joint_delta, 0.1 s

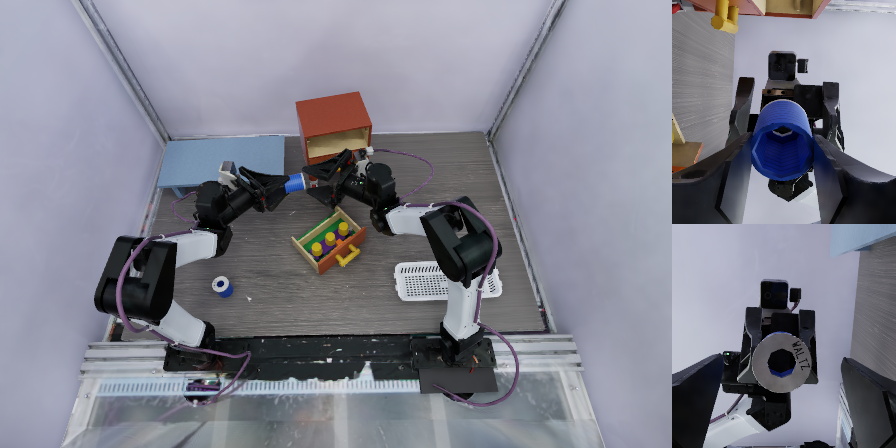R joints 28 110 58 51 -30 89, 393 43 207, 52 85 -2, -1 -2 -100, 82. L joints -10 91 36 51 34 -89, 380 112 208, 72 -69 -6, 6 -2 100, 43. Camera -164 -24 929, 51 0 -86, -1 -100 -1

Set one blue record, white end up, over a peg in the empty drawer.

R500500500500500500501 L478510512503479499457
